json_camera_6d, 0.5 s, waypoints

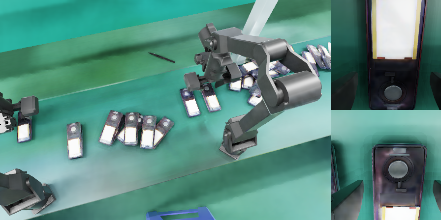R 158 -82 777, 0 42 91, 97 -24 11, 57. L -498 32 727, -1 41 91, -97 24 -11, 58. Camera 706, 0 -42 -91
{"right": {"position": [0.158, -0.082, 0.777], "rotation": [-0.260, -0.876, 0.405, 0.966, -0.238, 0.106], "gripper": 0.057}, "left": {"position": [-0.498, 0.032, 0.727], "rotation": [0.261, 0.883, -0.390, -0.965, 0.235, -0.112], "gripper": 0.058}}

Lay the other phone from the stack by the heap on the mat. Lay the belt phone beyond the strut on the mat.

{"right": {"position": [0.159, -0.111, 0.711], "rotation": [-0.257, -0.874, 0.412, 0.967, -0.235, 0.103], "gripper": 0.058}, "left": {"position": [-0.497, 0.003, 0.659], "rotation": [0.258, 0.883, -0.393, -0.966, 0.236, -0.105], "gripper": 0.058}}
